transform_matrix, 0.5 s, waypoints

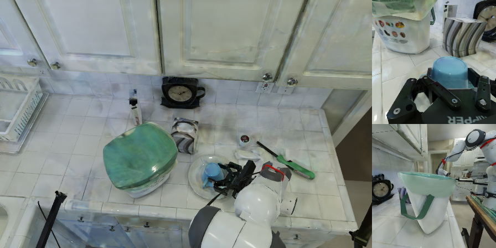R 592 7 62, 39 87 -31, 91 -40 1, 77. Camera 62 32 1136, 57 10 -81, 18 -98 0
matrix: 0.116 0.915 0.387 0.592 0.289 -0.404 0.868 0.007 0.950 0.011 -0.311 0.062; gripper: 0.077

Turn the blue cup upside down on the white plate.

matrix: 0.069 0.917 0.393 0.590 0.186 -0.398 0.898 0.003 0.980 0.012 -0.198 0.060; gripper: 0.038
